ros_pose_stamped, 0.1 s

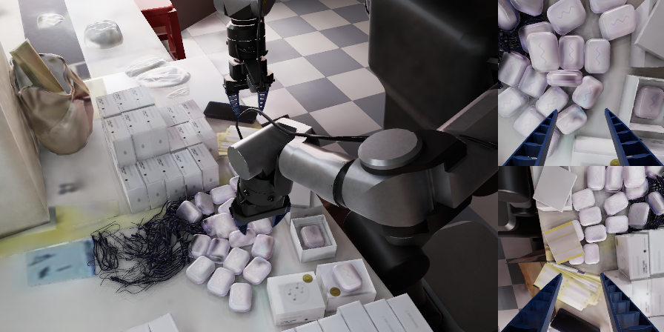R 283 -286 198, 0 17 -99, 100 0 0, 52. L 355 3 98, -2 -22 -98, -100 -2 2, 61. Camera 583 626 871, -23 -71 -67, -95 31 0
right_pose: {position: {x: 0.2832, y: -0.2863, z: 0.1979}, orientation: {x: -0.704, y: -0.705, z: -0.060, w: 0.061}}
right_gripper: {position: 0.0521}
left_pose: {position: {x: 0.3547, y: 0.0033, z: 0.0978}, orientation: {x: 0.709, y: -0.696, z: 0.070, w: 0.085}}
left_gripper: {position: 0.0610}

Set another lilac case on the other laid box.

right_pose: {position: {x: 0.2831, y: -0.2862, z: 0.1978}, orientation: {x: -0.704, y: -0.705, z: -0.060, w: 0.061}}
right_gripper: {position: 0.0527}
left_pose: {position: {x: 0.3835, y: -0.0319, z: 0.0908}, orientation: {x: 0.711, y: -0.687, z: 0.102, w: 0.109}}
left_gripper: {position: 0.0621}
